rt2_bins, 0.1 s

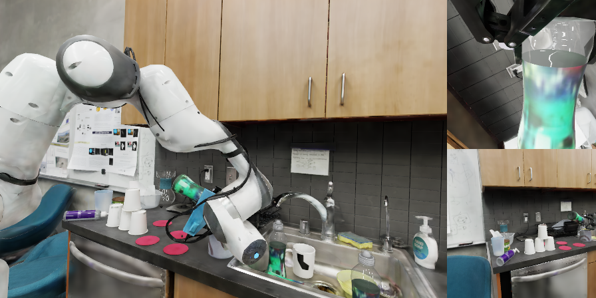R 544 -180 311, 66 74 13, -24 37 -90, 69. Camera -163 -563 499, 91 41 0, 41 -91 4

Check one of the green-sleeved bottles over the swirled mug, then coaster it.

0 128 130 128 131 128 128 168
